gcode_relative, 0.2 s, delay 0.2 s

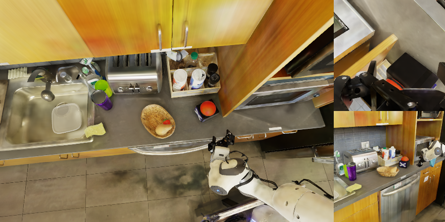R 504 91 90, 67 -50 -55, -4 72 -70, 87. Camera 435 425 1095, 28 -9 -96, -33 -95 -1

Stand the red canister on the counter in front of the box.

G91 G1 X21.1 Y15.4 Z10.7 A2.8 B-1.6 C-2.0 S87.0
